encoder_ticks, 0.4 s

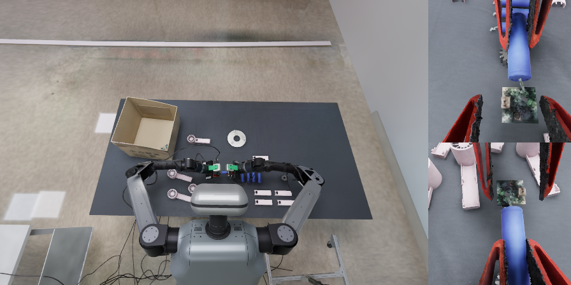R joints 18 133 -56 -13 -42 -16, 345 -78 121, 0 71 -71, 100 0 0, 19. L joints -17 147 -60 26 44 1, 351 -12 115, 2 -71 -70, -100 -2 -1, 46. Camera 73 28 1246, 39 -2 -92, -1 -100 2
2255,3561,1416,1905,1576,1862,19,1853,3725,1362,2339,2543,2064,46

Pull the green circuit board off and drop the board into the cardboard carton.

2254,3560,1417,1901,1578,1861,0,1866,3745,1353,2356,2547,2054,3
